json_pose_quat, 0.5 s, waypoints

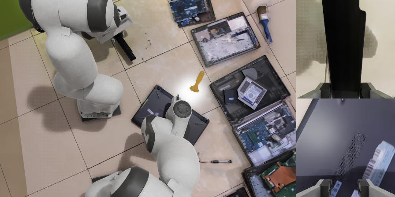R 307 55 64, -4 -7 -100, -36 -93 8, 34. L 131 540 71, 13 -28 -95, 93 38 2, 35. Camera 178 21 1123, 3 15 -99, 98 -22 0
{"right": {"position": [0.307, 0.055, 0.064], "rotation": [0.039, 0.982, -0.186, -0.015], "gripper": 0.034}, "left": {"position": [0.131, 0.540, 0.071], "rotation": [0.134, 0.553, 0.818, -0.080], "gripper": 0.035}}

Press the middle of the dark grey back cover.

{"right": {"position": [0.296, 0.047, 0.035], "rotation": [0.000, 0.988, -0.153, -0.005], "gripper": 0.037}, "left": {"position": [0.207, 0.493, 0.081], "rotation": [0.112, 0.687, 0.710, -0.110], "gripper": 0.000}}
